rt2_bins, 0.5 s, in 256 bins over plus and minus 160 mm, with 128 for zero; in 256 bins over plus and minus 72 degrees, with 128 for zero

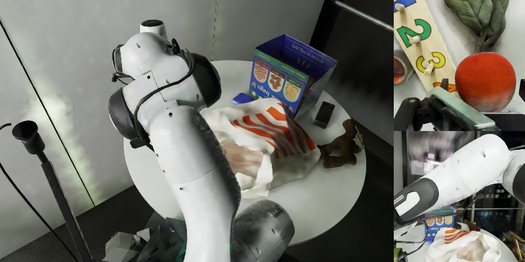R 499 484 48, 1 -1 -100, 45 89 0, 87. Camera -213 -4 868, 60 28 -75, 44 -90 2

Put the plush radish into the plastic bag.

0 128 128 116 128 128 128 0
